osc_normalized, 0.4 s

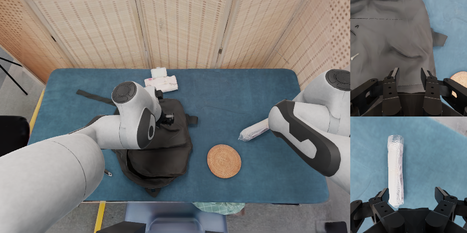R 532 -389 199, 7 -12 -99, -84 -55 1, 79. L 500 90 161, 14 -22 -97, 15 -96 24, 38. Camera 216 2 888, 41 5 -91, 10 -99 -1

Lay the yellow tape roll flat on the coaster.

[0.000, 0.000, 0.000, 0.000, 0.000, 0.000, -0.86, 0.372, 0.618, -0.095, 0.159, -0.096, -0.021, 0.11]
